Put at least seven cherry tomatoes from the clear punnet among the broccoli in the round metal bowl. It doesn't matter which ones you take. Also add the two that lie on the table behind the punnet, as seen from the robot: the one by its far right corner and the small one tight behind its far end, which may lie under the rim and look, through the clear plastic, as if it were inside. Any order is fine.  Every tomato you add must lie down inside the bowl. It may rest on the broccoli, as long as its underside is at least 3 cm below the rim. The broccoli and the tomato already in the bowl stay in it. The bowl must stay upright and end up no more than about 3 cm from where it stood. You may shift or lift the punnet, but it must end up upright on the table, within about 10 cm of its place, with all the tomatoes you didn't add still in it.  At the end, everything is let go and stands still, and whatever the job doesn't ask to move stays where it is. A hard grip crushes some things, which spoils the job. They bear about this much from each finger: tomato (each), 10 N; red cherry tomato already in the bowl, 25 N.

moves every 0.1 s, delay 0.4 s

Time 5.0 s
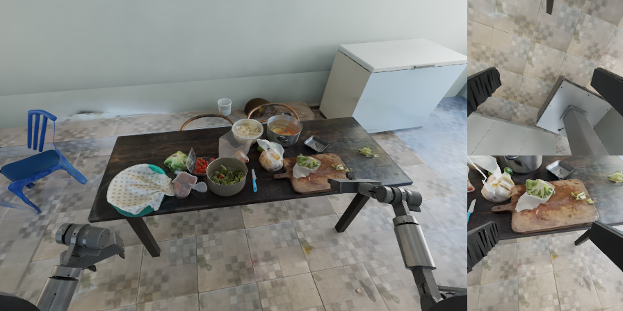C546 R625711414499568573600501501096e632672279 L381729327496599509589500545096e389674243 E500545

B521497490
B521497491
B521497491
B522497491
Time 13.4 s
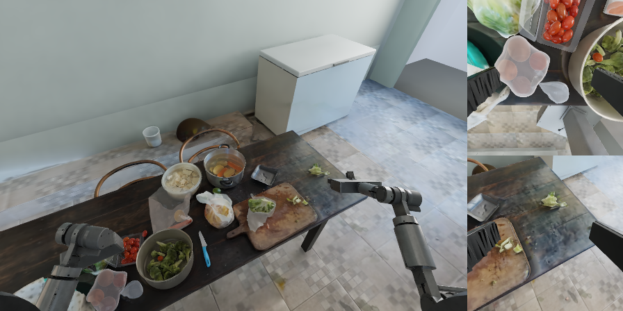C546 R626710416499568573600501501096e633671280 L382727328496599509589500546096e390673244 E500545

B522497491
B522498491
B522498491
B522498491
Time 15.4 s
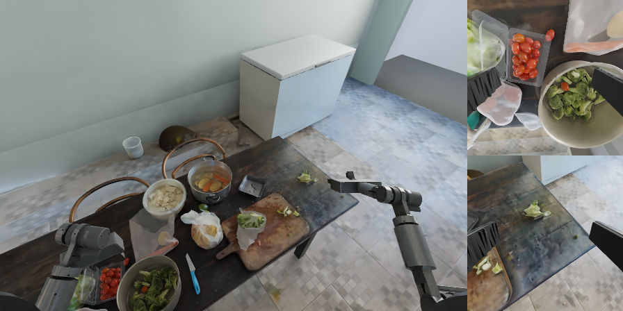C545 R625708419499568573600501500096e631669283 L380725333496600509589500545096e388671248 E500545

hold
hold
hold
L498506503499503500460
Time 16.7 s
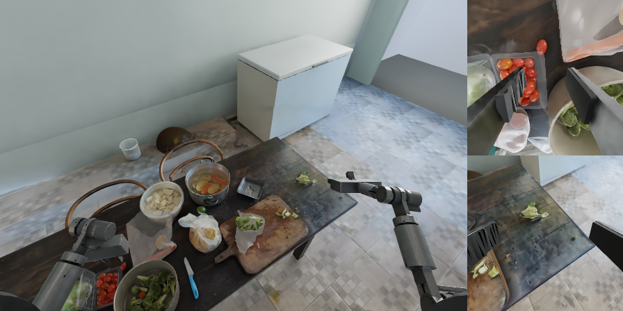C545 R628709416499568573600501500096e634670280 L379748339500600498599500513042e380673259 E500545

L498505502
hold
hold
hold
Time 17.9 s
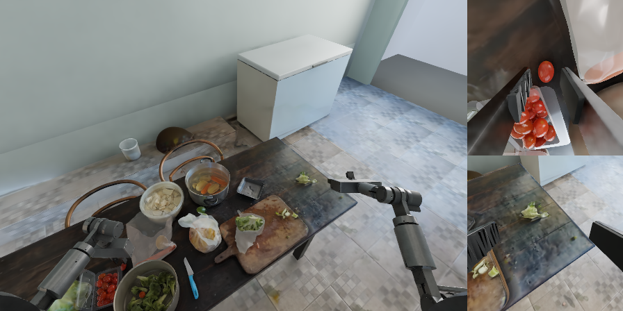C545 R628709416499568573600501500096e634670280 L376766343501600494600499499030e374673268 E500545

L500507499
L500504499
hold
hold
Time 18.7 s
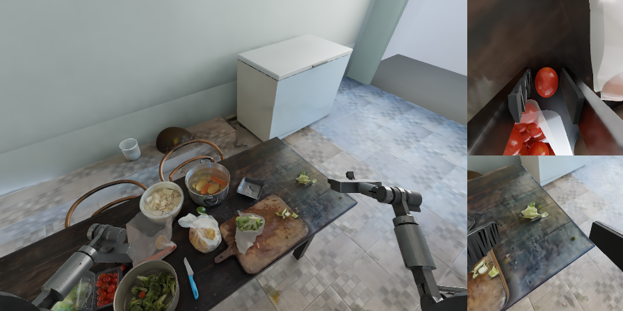C545 R628709416499568573600501500096e634670280 L376773342501600494600499499030e374673269 E500545

L500500500500500500495
L500500500500500500495
L500500500500500500495
hold
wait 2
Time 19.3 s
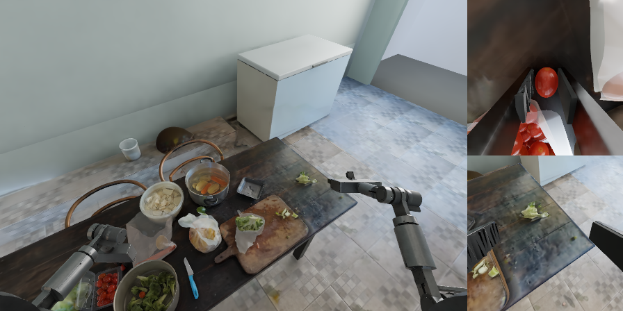C545 R628709416499568573600501500096e634670280 L376773342501600494600499499022e374673269 E500545

hold
L500498504
L499496508
L499486510
L499478511
L502467507501499500500
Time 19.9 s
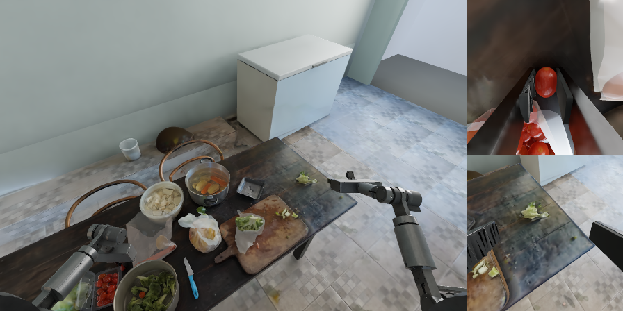C545 R628709416499568573600501500096e634670280 L376772342501600494600499499019e374673270 E500545

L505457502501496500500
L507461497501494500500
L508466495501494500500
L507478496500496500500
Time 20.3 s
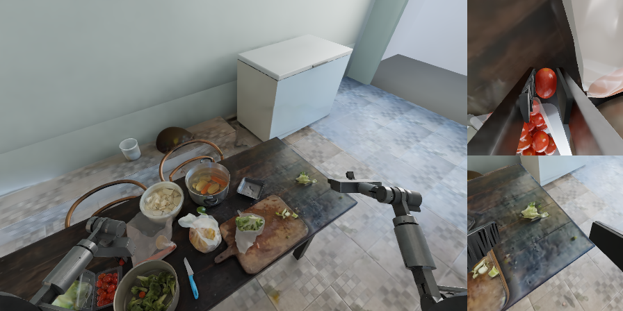C545 R628709416499568573600501500096e634670280 L376762346501600494600499500019e375673271 E500545

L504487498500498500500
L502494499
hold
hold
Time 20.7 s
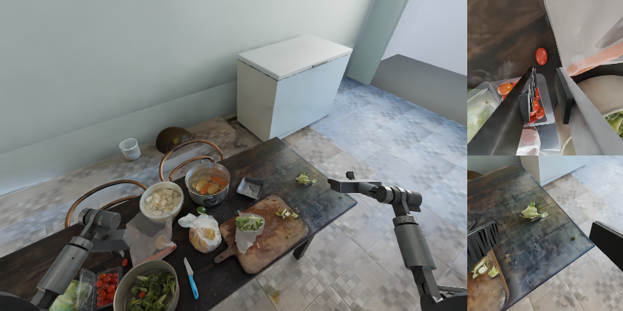C545 R628709416499568573600501500096e634670280 L379748345501600495600499509019e377673268 E500545

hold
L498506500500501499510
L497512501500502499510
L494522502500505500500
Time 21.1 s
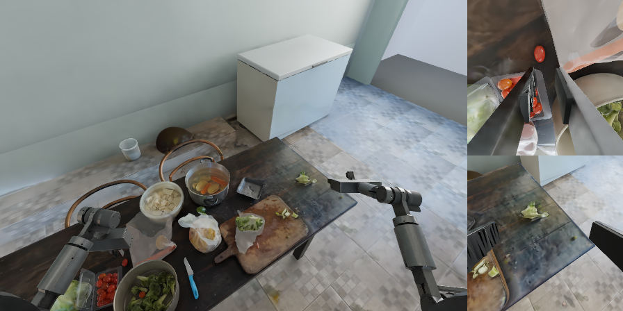C545 R628709416499568573600501500096e634670280 L379746345502600495600499509019e378673268 E500545

L492532503499508500500
L493532502499506500500
L495529501500503500500
L498525499
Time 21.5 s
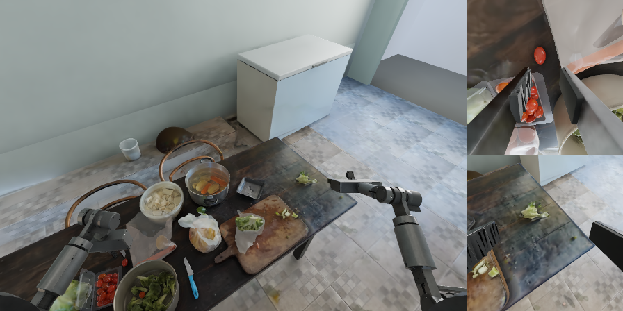C545 R628709416499568573600501500096e634670280 L378752345502600495600498505029e376673268 E500545

L500521498
L500517498
L500514499
L500509500
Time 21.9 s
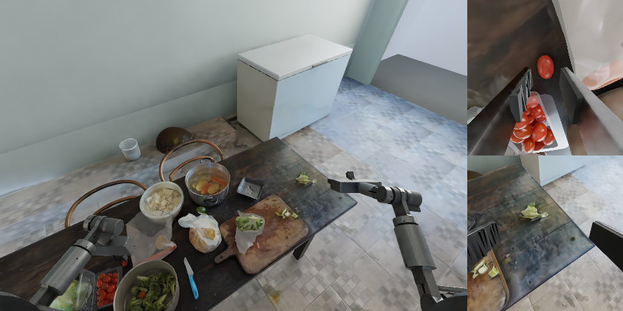C545 R628709416499568573600501500096e634670280 L376766346502600495600498499029e374673270 E500545

L499504499
L499502500
hold
hold
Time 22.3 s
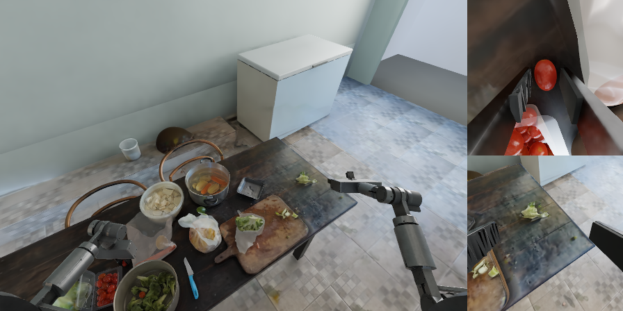C545 R628709416499568573600501500096e634670280 L376772345502600494600498499029e374672271 E500545

hold
L500499500500500500495
L500499500500500500495
L500500500500500500495
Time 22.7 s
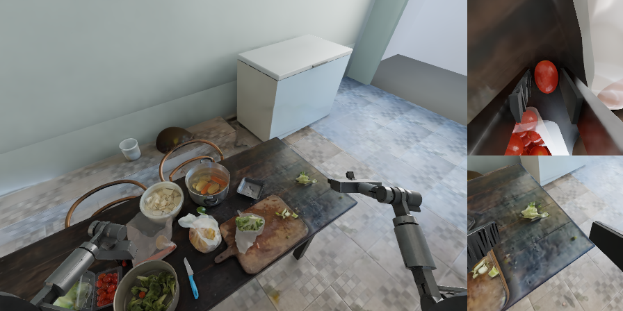C545 R628709416499568573600501500096e634670280 L376772345502600494600498499029e374672272 E500545

L500500500500500500495
hold
hold
hold
hold
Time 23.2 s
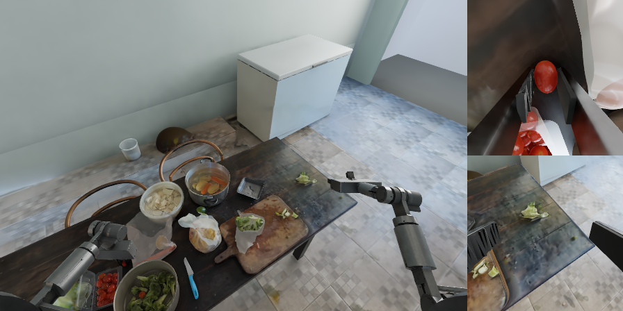C545 R628709416499568573600501500096e634670280 L376772345502600494600498499021e374672272 E500545

L500496500
L500492500
L500484501
L501476501
L505468498500497500500
L508461496500494500500
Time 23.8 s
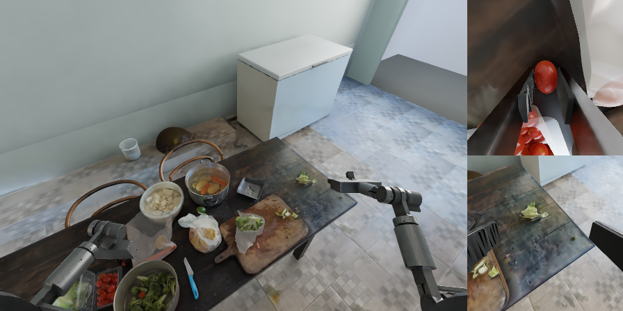C545 R628709416499568573600501500096e634670280 L376770345502600494600498499021e374672271 E500545

L508464496501494500500
L508469496501494500500
L506479496501496500500
L503488498501498500500
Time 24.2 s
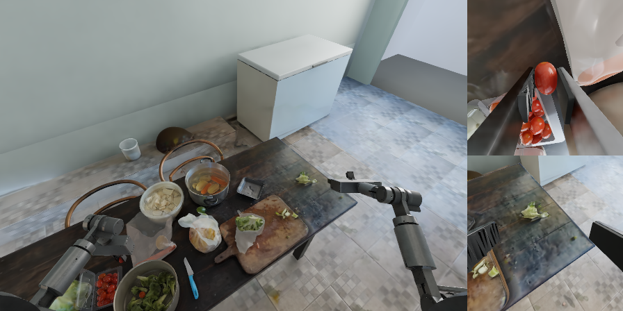C545 R628709416499568573600501500096e634670280 L378756344502600494600498504021e375673268 E500545

L501494499
hold
hold
hold
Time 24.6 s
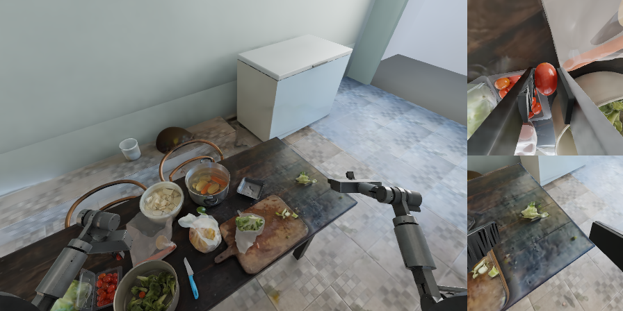C545 R628709416499568573600501500096e634670280 L380746343502600496600498510021e378673266 E500545

L503496498500498500500
L506491496500496500500
L516486490500490501500
L524482484501485501500
L537489475502481500500
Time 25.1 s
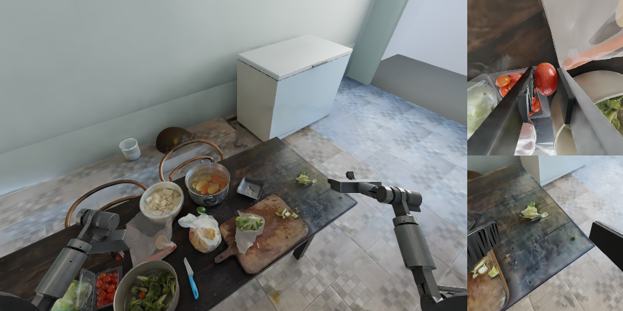C545 R628709416499568573600501500096e634670280 L381745343502600496599498511021e380673264 E500545

L547496468502477500500
L544515470501479500500
L537532474501482500500
L524536481500488500500e504496480
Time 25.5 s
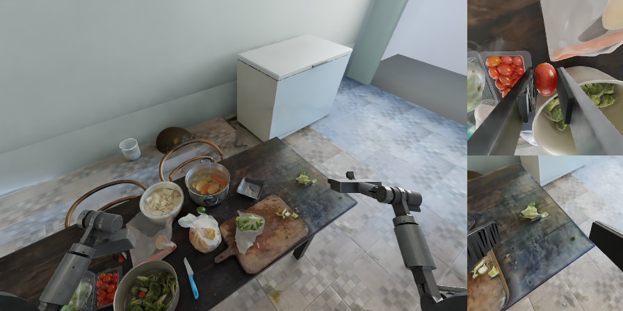C545 R628709416499568573600501500096e634670280 L391739336501600498594499534021e389672257 E500545

L513537488500493500500e491500491
L505531493500495501500
L504524495500496501500
L503516498
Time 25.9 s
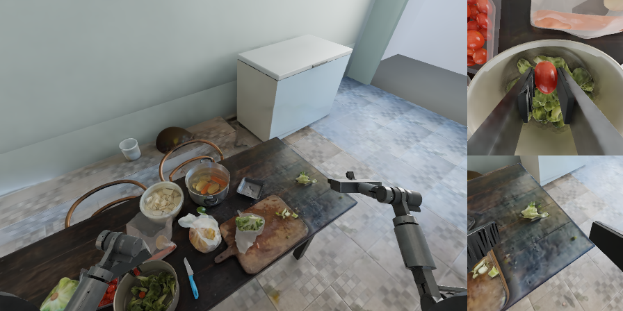C545 R628709416499568573600501500096e634670280 L407750325502600500581498558021e401670245 E500545

L502509498e487502502
L500504499e487502502
L498501500
hold
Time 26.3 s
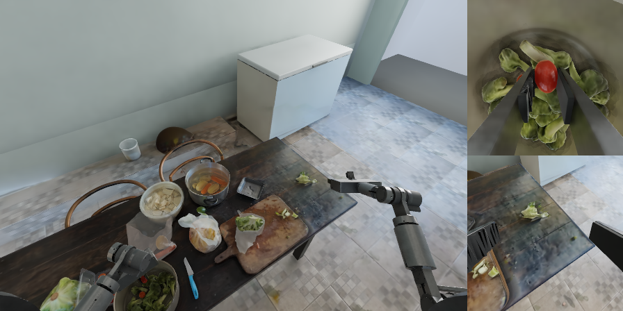C545 R628709416499568573600501500096e634670280 L409761323501600501578499563021e398670243 E500545

hold
L500496500500500500520
L500493500500500500520
L499485500500499500500
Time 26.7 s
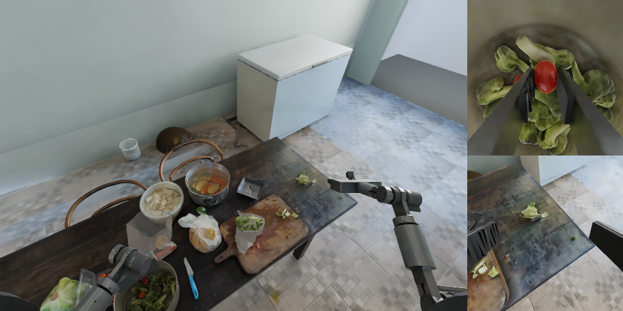C545 R628709416499568573600501500096e634670280 L409762323501600501578499563021e396671244 E500545

L498477499501498500500e492500495
L494469497503495501500e490499487
L488463495505493502500
L476465489509486504500
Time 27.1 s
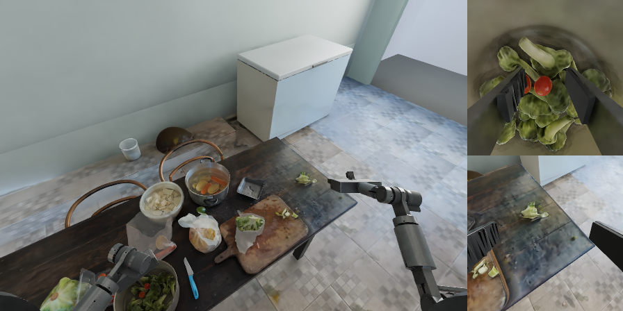C545 R628709416499568573600501500096e634670280 L408758323500600501577499564040e396670242 E500545

L464468482513480505500
L455484475514478506500e480482443
L448498472514477507500e474478443
L451512474513479506500
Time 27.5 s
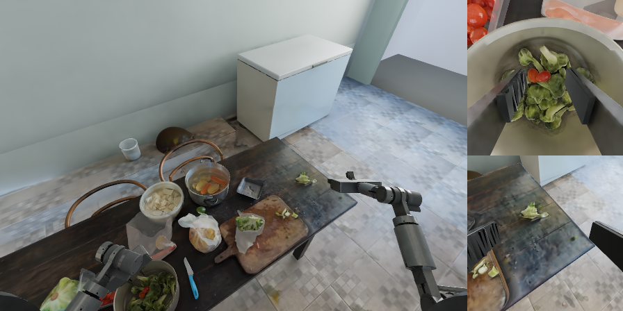C545 R628709416499568573600501500096e634670280 L402743321496599510567495574040e393668232 E500545

L459525476512480505500
L471527482509485504500
L483527487506490503500e487496492
L490519493503494502500e481501499
